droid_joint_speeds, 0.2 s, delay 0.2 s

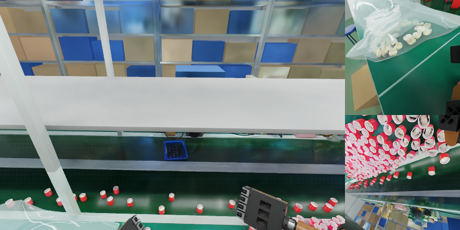R joints 87 -69 66 91 -133 -2 -79, 529 -353 138, 44 -49 -75, -88 -38 -26, 47, tips -97 -76 147, -99 -120 154, -78 -141 150, -37 -90 43, -19 -109 35. L joints -80 -91 -45 78 -78 41 -74, 428 168 33, 8 39 -92, 99 4 10, 10, tips -101 82 141, -96 114 144, -50 97 129, -37 91 42, -19 109 34. Torso joints 614. Base. Camera 90 3 837, 89 0 -45, 0 -100 1

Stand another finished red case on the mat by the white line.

[0.00, 0.00, 0.00, 0.00, 0.00, 0.00, 0.00, 0.70, 0.000, 0.000, 0.000, 0.000, 0.000, 0.000, 0.000, 0.000, 0.000, 0.000, 0.000, 0.000, 0.000, 0.000, 0.000, 0.01, -0.03, 0.00, -0.01, 0.01, 0.03, 0.01, 0.78, 0.019, -0.017, 0.018, 0.009, 0.004, 0.039, -0.087, 0.147, 0.084, 0.000, 0.000, 0.000, 0.000, 0.000, 0.000, 0.000, 0.000, 0.000, 0.00]
